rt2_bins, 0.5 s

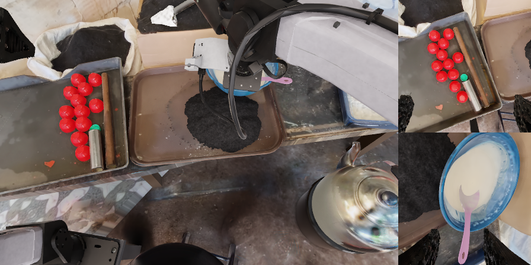R 396 -7 163, 49 1 -87, 87 -3 49, 42. L 276 361 316, 49 2 -87, 1 -100 -2, 94. Camera 54 2 551, 43 14 -89, 15 -99 -8

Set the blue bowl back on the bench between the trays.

0 134 132 87 128 144 130 140 128 128 128 128 128 128 0
